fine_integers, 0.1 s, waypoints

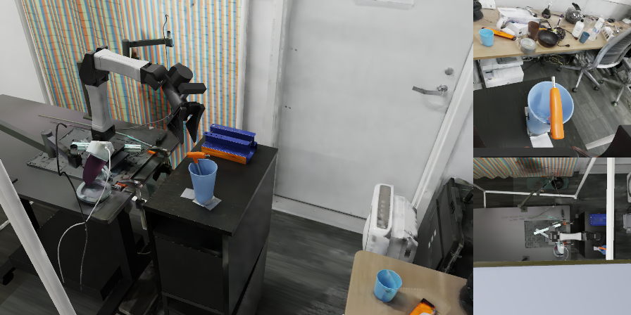R 443 -78 185, 71 -49 -51, -39 -87 30, 50. Camera 982 -1000 872, -30 76 -58, 93 38 2
44313,-7763,18507,23729,-3040,12126,4980

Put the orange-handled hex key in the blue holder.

44920,-8330,17854,23724,-2840,11984,4271
